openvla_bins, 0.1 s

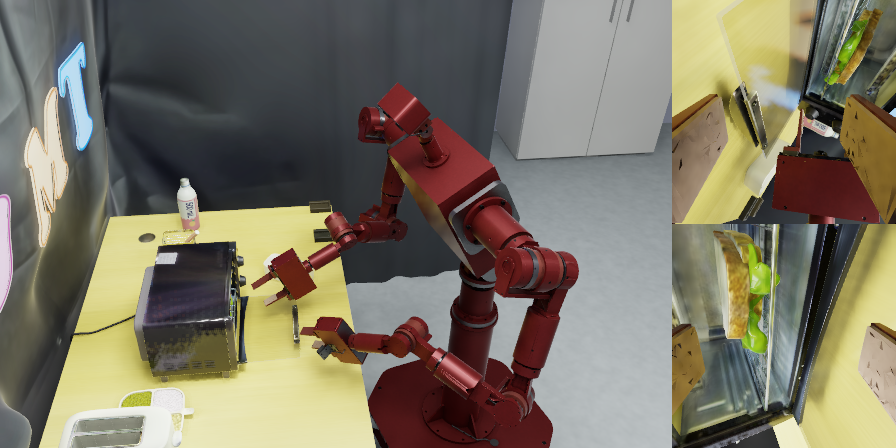R -209 197 1910, -86 51 -3, 39 68 62, 68. L -65 300 1771, -76 5 65, -50 -68 -53, 51. Base. Camera 1346, 0 -83 -56

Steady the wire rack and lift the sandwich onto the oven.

128 128 128 128 128 128 232 111 122 128 124 125 122 155 128 128 128
